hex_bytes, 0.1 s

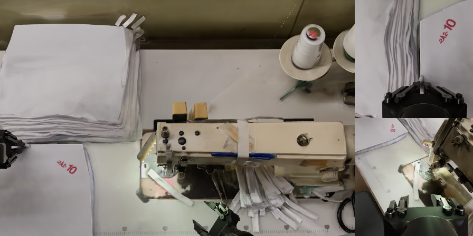R 55 1221 200, -40 76 51, 53 -26 81, 50. L -393 1298 382, 21 91 35, 1 35 -94, 9. Camera 1335, 0 94 33, 100 0 0

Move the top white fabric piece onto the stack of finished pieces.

80080080080080080070281F7BA742800800800FFF
